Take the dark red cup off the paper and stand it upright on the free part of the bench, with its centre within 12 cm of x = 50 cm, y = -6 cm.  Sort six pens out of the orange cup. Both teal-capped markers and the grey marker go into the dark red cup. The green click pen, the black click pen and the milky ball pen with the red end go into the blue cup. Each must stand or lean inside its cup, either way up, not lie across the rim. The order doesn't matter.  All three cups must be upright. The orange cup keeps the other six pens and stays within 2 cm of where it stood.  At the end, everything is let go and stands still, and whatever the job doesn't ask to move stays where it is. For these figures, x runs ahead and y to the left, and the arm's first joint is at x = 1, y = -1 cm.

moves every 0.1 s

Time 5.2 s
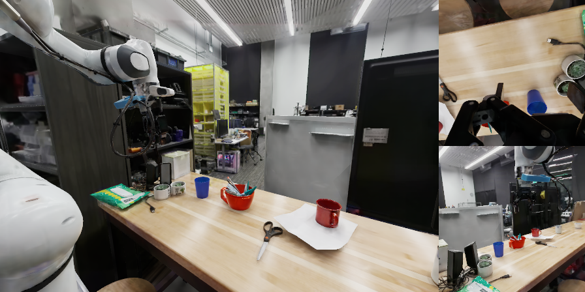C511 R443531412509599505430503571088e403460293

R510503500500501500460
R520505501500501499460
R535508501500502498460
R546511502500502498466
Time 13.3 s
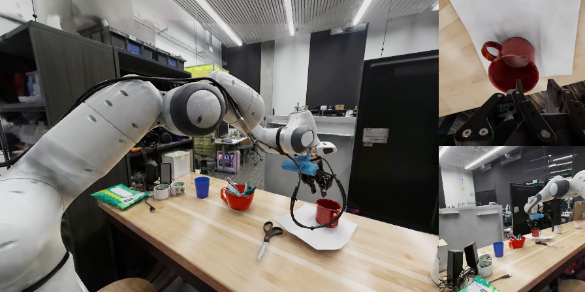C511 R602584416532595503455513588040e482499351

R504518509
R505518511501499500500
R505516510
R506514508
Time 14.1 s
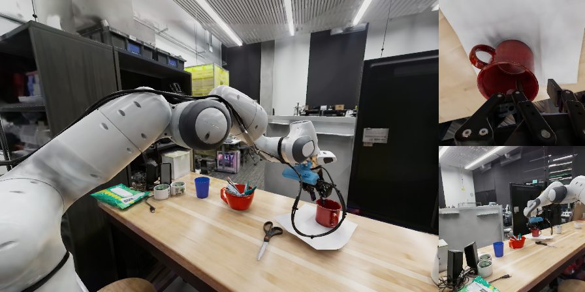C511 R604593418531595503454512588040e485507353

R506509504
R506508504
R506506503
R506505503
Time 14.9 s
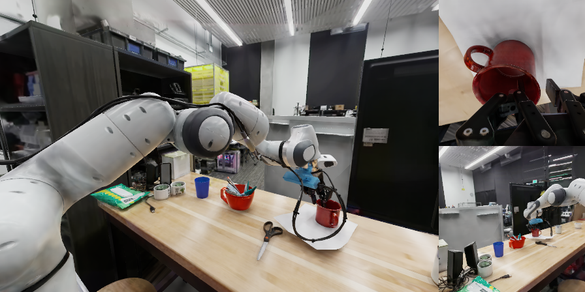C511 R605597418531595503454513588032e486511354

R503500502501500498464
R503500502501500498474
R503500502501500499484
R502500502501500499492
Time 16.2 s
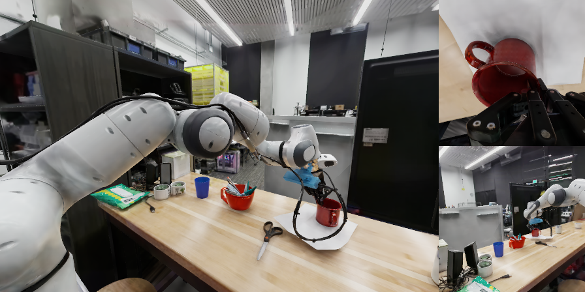C511 R607595419533594504454512588008e486510354

R494457498
R478457492
R463461487
R448474481498500503493
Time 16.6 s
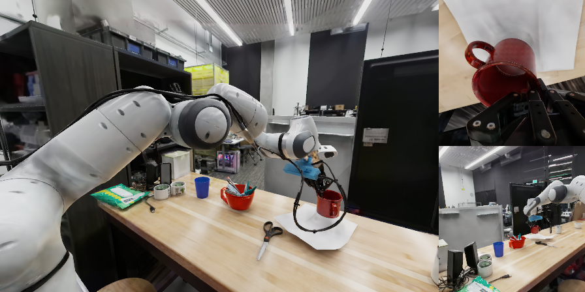C511 R606586420534594506454511588008e484504353

R439483478498500503493
R434490476497501502493
R431493473497501502493
R430493471497502501493
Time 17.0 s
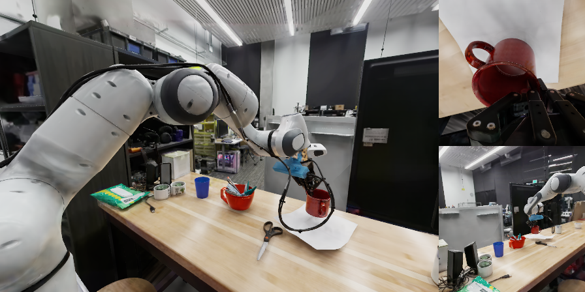C511 R595585418533594507453510588008e478493351

R430492469497502501493
R445490472497502500493
R446490471497502500493
R446490471498502499493
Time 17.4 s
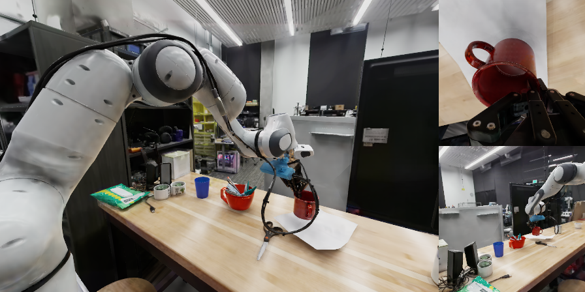C511 R580585414532595506453510588008e469481347

R441491470
R451491474
R448491475
R446490477
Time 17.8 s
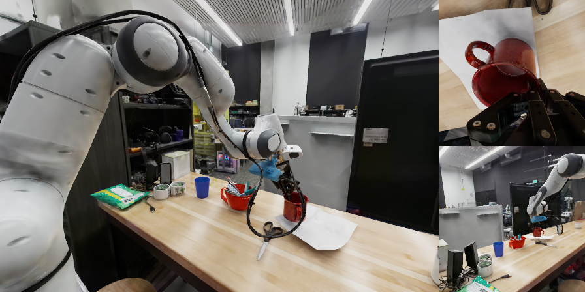C511 R568585411532594506453510588008e462474344

R442491477
R452491479
R450492481
R448493482
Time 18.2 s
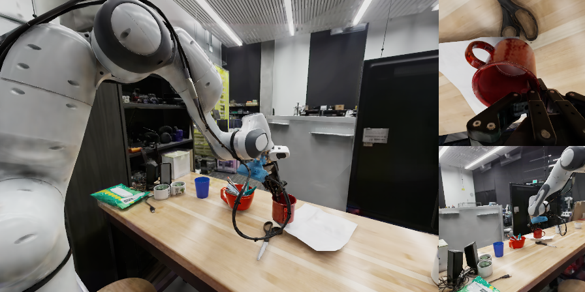C511 R556585409532595506453511588008e456469341

R443494483
R453493484
R452493487
R451494489
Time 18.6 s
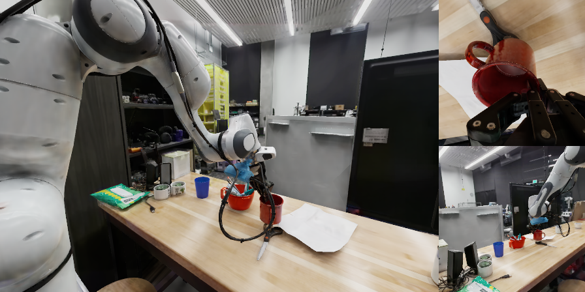C511 R545586409532595505453511588008e450466338

R446495491
R455495491
R454495493
R454496495
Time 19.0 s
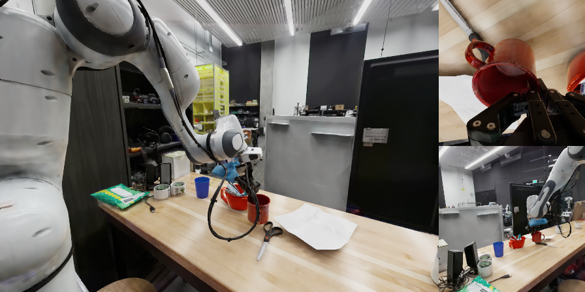C511 R533587411532595505453511588008e446463337

R449497498
R458497497
R457497500
R458497501
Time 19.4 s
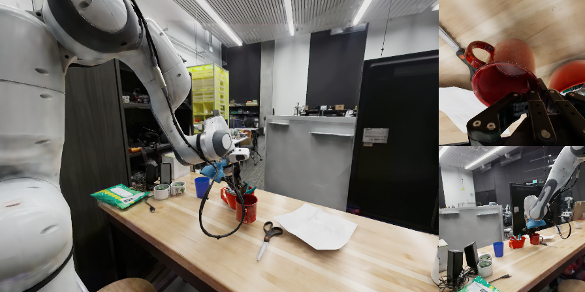C511 R522588415532595505453511588008e442462336

R457497501
R462497499
R467496497
R472495495
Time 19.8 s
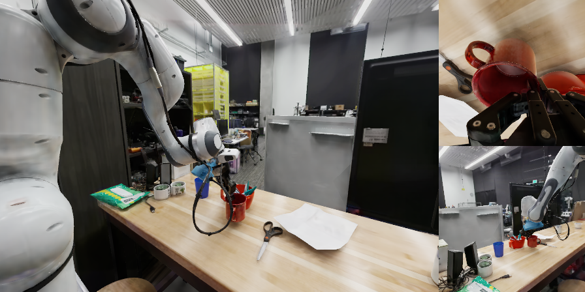C511 R513590419532595506453510588008e440462336

R476495493
R478495492
R481495490
R483494490497501499493
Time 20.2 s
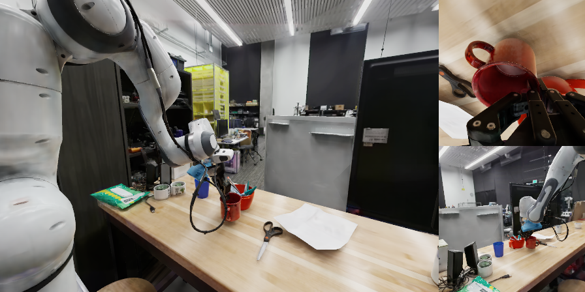C511 R508591421532595507453510588008e439462336

R484494489497501499493
R484493489497502499493
R484494488497502499493
R486494487497502499493
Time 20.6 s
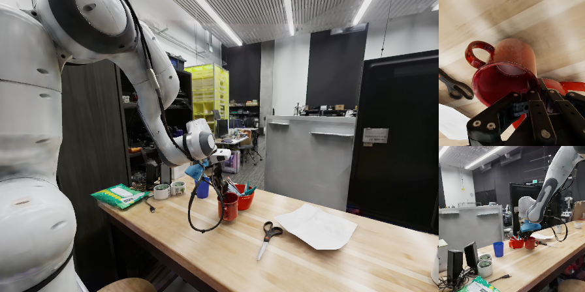C511 R505591423531595507452509587008e439462337

R489493486497502498493
R491493484497502498493
R492492484497502498493
R493492484497502499492
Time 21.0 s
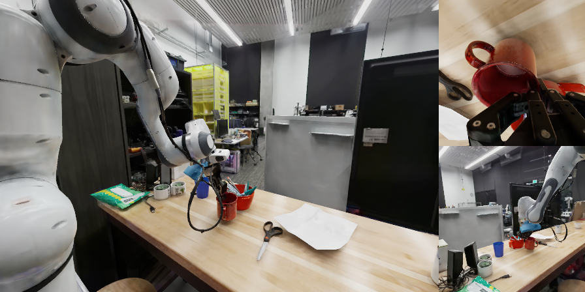C511 R505591423531595507453510588008e438461336

R493492484497502499493
R494492486498502499493
R495494490
R498496494
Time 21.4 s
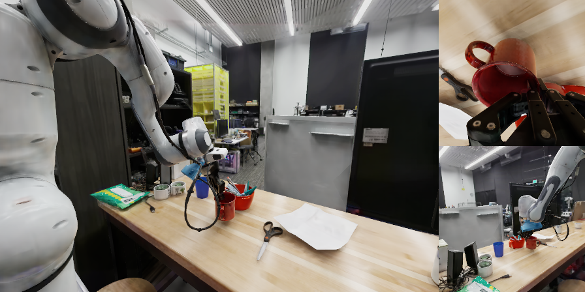C511 R503589419532595504454512588008e436460334

R500499497
R502501500
R502503501
R502503502
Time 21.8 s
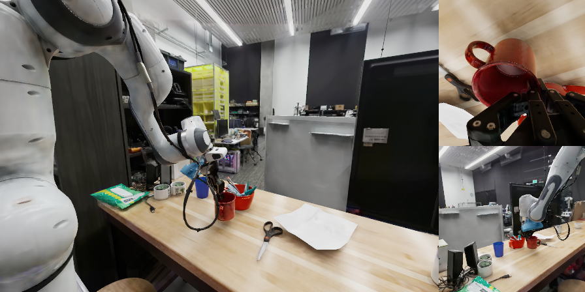C511 R503588418532595504455512588008e436460333

R502503503
R501503503
R501503503
R501503503
R502502503
R502501503
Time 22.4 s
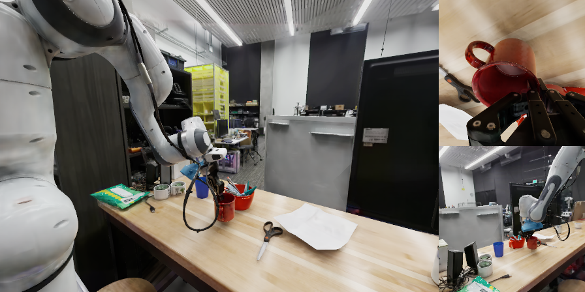C511 R502589418532595504455512588008e436460333

R502500504
R502499503
R501499503
R501500502
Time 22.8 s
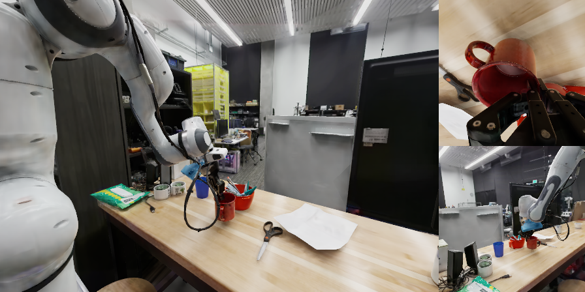C511 R503589419532595504455512588008e436460334

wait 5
R500503500
R500506499
R500512499
R500516499
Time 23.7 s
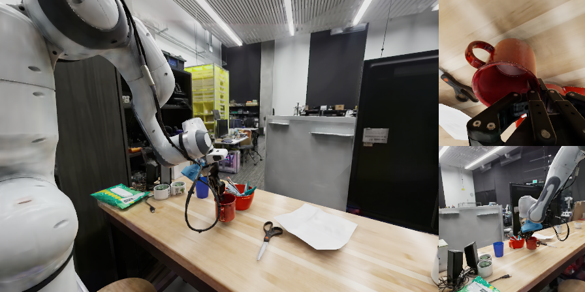C511 R503591419532595504454512588008e437461335

R500518499
R499518499
R499515499
R500511499
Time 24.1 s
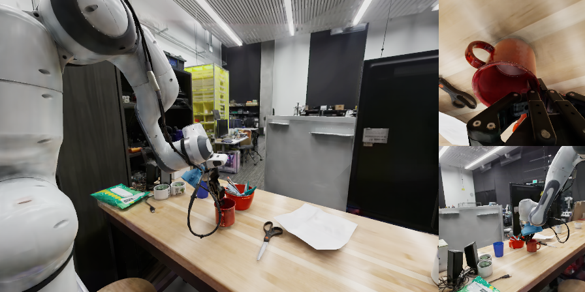C511 R503595419532595504453512588008e439462337

R500507499
R500504499
R500502500500501499521
R500502499500501499521
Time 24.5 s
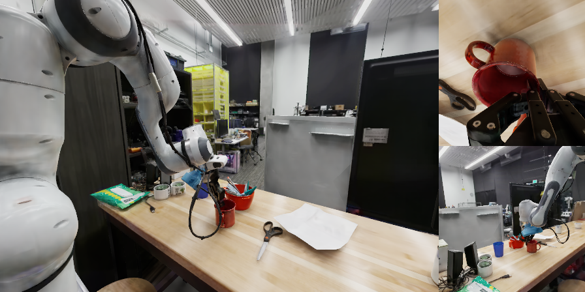C511 R503597419533594504453512588014e440462338

R500502499500501500520
R499503499500501500510
R499503499
R499503499
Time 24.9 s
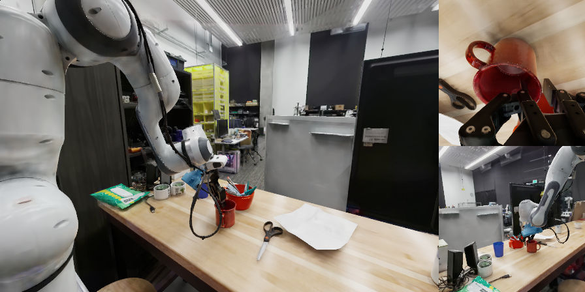C511 R503597419533594504454512588029e440462338

R499502499
hold
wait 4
R500490500
R500480500
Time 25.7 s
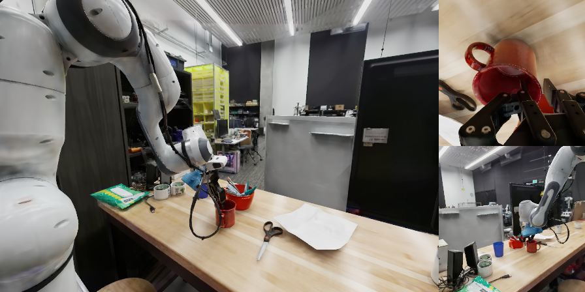C511 R503597419533594504454512588029e439462338

R502463501
R502448500500500502500
R512450504501499505500
R521458509502498507500
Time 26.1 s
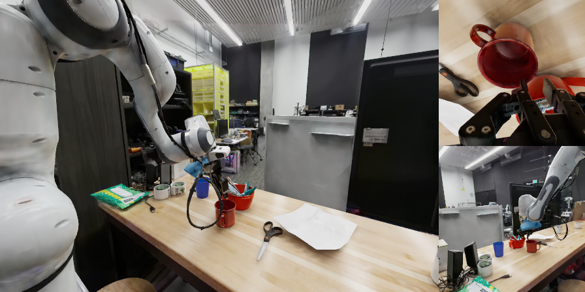C511 R506586422532594507455509589029e437461334

R520473507501497507500
R528486509501497509500
R533493513502496510500
R539496518503496512500
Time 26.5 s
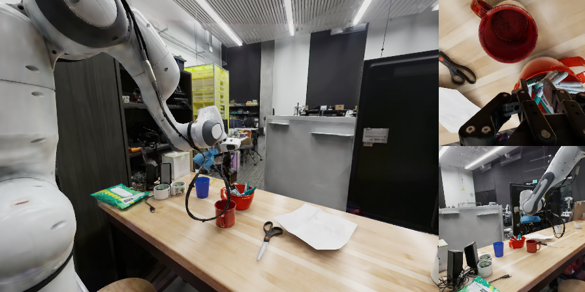C511 R513580425527596511454503589029e438460334

R531500515502496509500
R532500518502496510500
R533500521502496511500
R535497523503496512500
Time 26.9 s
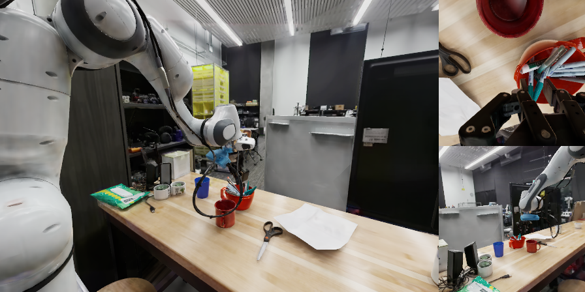C511 R525579429519597515452496588029e444464339

R529497520503496510500
R525498520504496510500
R520499519504496509500
R517498518504496509500
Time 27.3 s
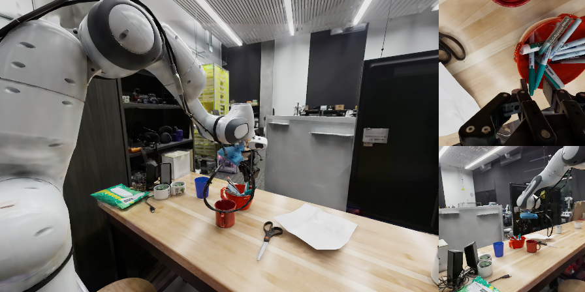C511 R534578434513597518452490587029e450468343

R515498516503496509500
R512498514503496508500
R509498513503496507500
R505498511503496506500
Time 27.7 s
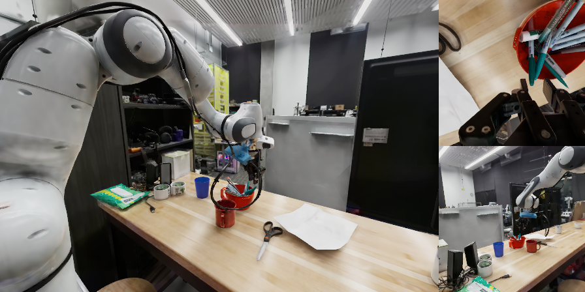C511 R539578436509598520451487586029e454471346

R503498510503497506500
R502497509503497506500
R503497509503497507500
R504497508503496507500
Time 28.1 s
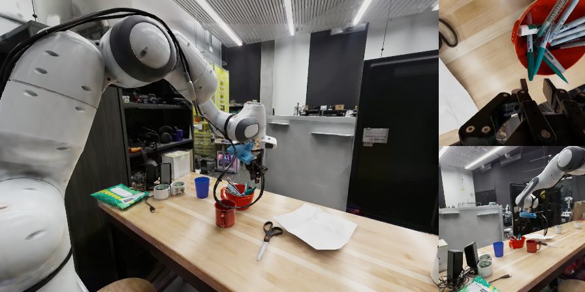C511 R541578438508597521451485586029e456472347

R503497507502496506500
R500498506502497505500
R497498506502497505500
R495498505502497505500
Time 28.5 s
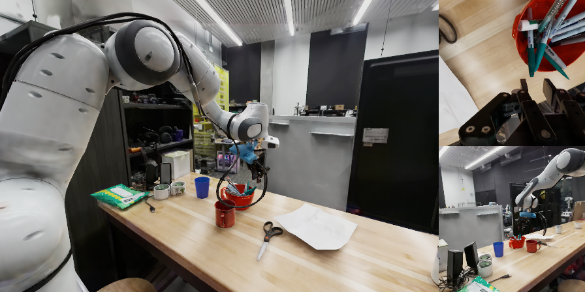C511 R543578439506598521451485586029e457473347

R495498504502497505500
R495497504502497505500
R497497503502498504500
R498498502501498502500
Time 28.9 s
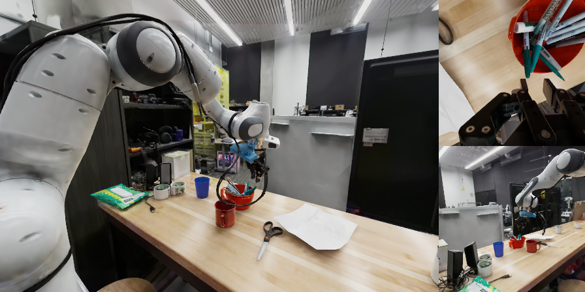C511 R542577439503597522450482585029e458474347

hold
hold
hold
hold
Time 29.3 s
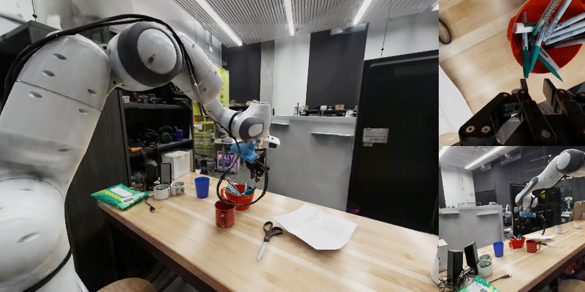C511 R541577440502597523449481584029e459474347

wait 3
R501503499
R502505499
R502510499500501500500
R503513500
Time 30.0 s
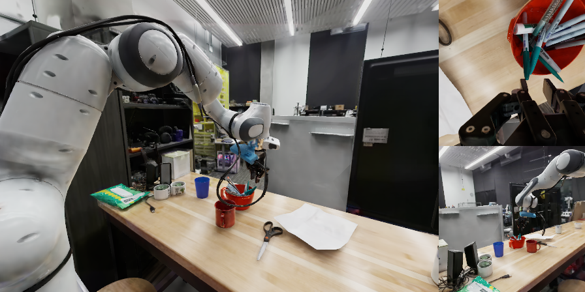C511 R541578440501597522449481584029e459474348

R504515501501502500500
R505515502
R506514503
R506512504
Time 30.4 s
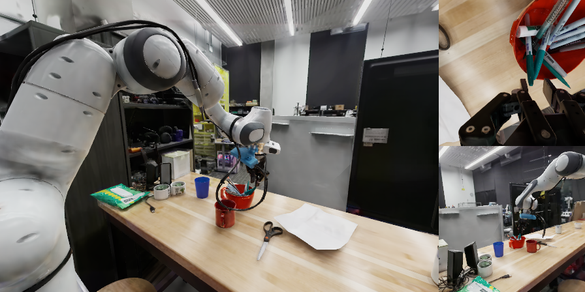C511 R541582439500598522450481585029e460475348

R505511505
R505510505
R504509505
R504509506
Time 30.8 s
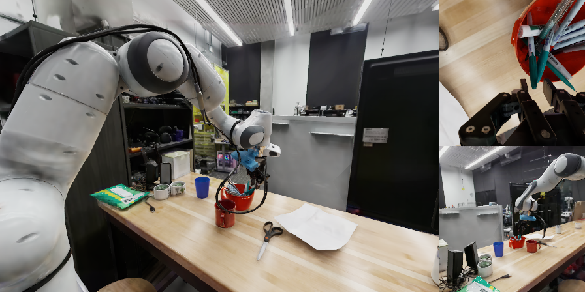C511 R541585439500598522451481585029e461477349

R504508506
R504507506
R503506506
R503505506
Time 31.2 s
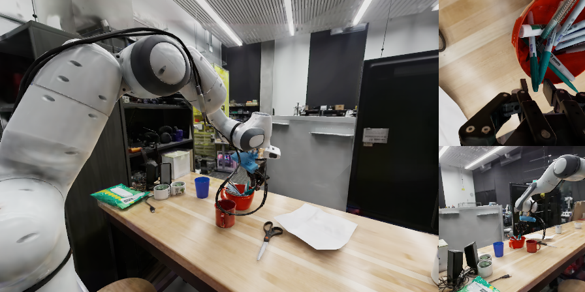C511 R542587440500598522451481585029e462478350

R503504505
R503504505
R503503505
R503502504
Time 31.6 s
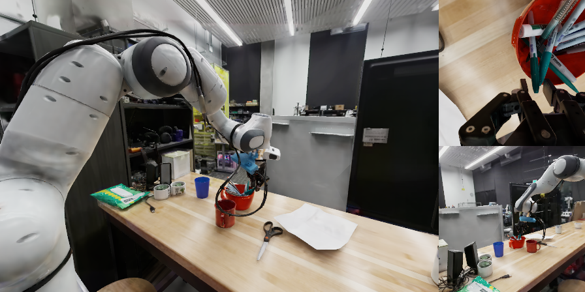C511 R542588440500598522451481585029e462478350

R503501504
R503500504
R502501503
R501501502
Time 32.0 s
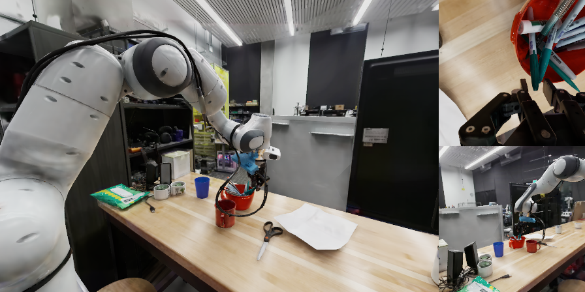C511 R543588441501597523451480585029e463478351

hold
hold
hold
hold
hold
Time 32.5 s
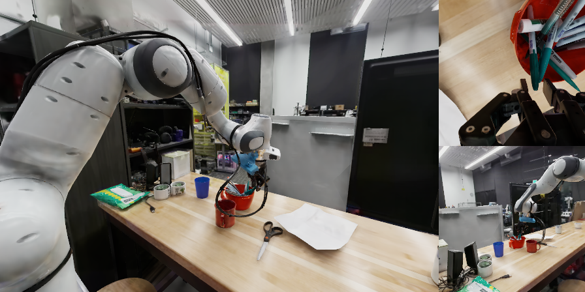C511 R543589441502597523451480585029e463479351

R499500500499500500472
R499500499499500500472
R499500499499500500475
R500500498499500500485
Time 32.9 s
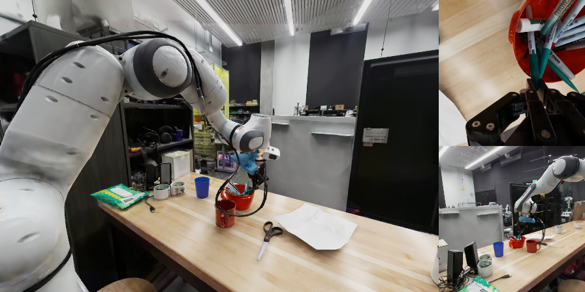C511 R542588442502597524450480585011e463479351

R500500497499501500490
R500500497499501500490
R500500498499501500490
R500500498
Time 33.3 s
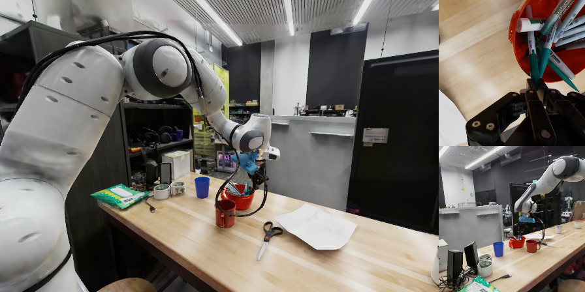C511 R542588442502597523450480585011e462479351

R500500498
R500500498
R500500498
R499495497
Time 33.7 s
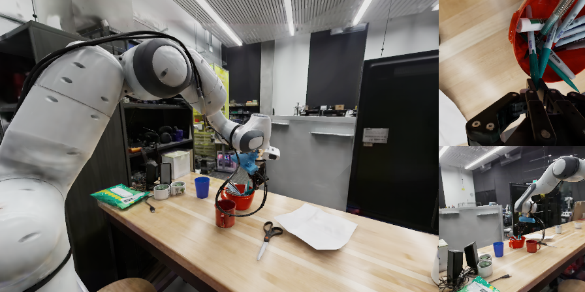C511 R543588442502597523451481585011e462479351

R498490496
R502486497
R505482498
R511478500
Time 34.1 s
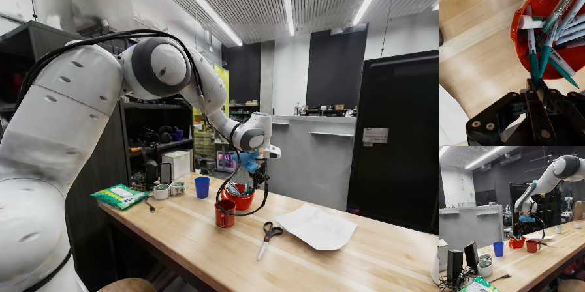C511 R543587441502597523451481585011e462478351

R516475502
R518469503500500498490
R519464503500500496490
R510460501500502492490
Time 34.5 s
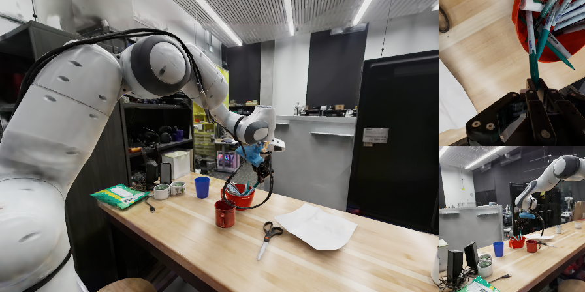C511 R548580442504597524451481585011e462478350

R500457499499504489490
R489450497499506484490
R481445496500507480490
R475448491501507479490
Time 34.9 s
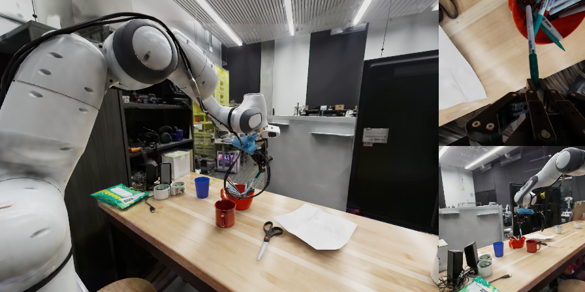C511 R549565443521595521455490589011e455472347

R473452486502507481490
R471465475501507486490
R471475466500506489490
R472489459499505494490
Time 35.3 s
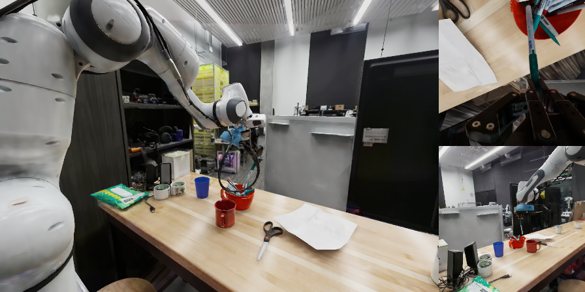C511 R542555437536591518461497592011e444464340

R473497459499504497490
R475501463499503499490
R480501473
R483500479500501500490
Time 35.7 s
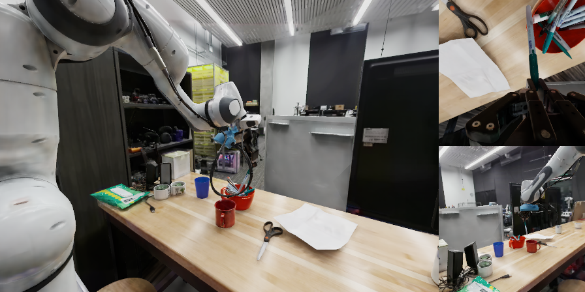C511 R537556427537592515465499594011e439461333

R486499483
R488499486
R489498488500500499490
R490498490
